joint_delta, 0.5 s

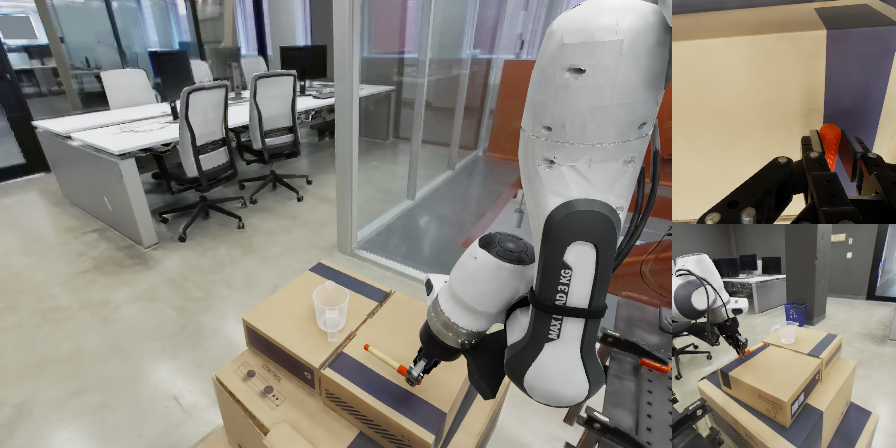R joints 25 41 -10 -145 0 203 22, 465 98 47, 30 -1 -95, 6 100 1, 16. Camera 291 544 613, 55 -69 -47, -79 -62 -2

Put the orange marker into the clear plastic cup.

R509503497501508502494485
